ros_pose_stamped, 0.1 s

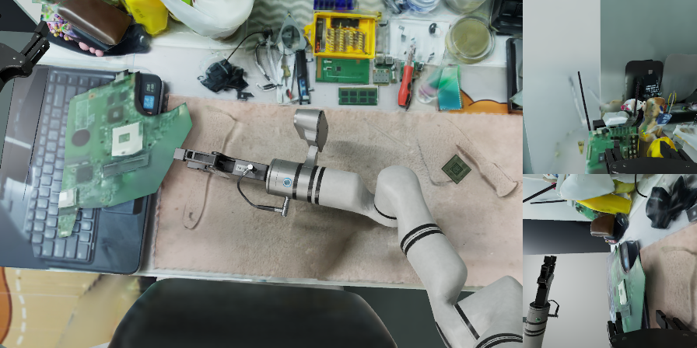R 286 112 45, 18 95 -24, -5 -24 -97, 55. L 427 334 210, 94 -23 -26, -24 -97 1, 63. Camera 148 5 856, 15 -1 -99, 5 -100 2
right_pose: {position: {x: 0.2858, y: 0.1120, z: 0.0449}, orientation: {x: -0.784, y: 0.075, z: -0.056, w: 0.613}}
right_gripper: {position: 0.0553}
left_pose: {position: {x: 0.4269, y: 0.3343, z: 0.2101}, orientation: {x: 0.789, y: -0.092, z: 0.603, w: 0.077}}
left_gripper: {position: 0.0628}

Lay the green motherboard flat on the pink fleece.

right_pose: {position: {x: 0.2877, y: 0.1281, z: 0.0460}, orientation: {x: -0.786, y: 0.071, z: -0.056, w: 0.612}}
right_gripper: {position: 0.0556}
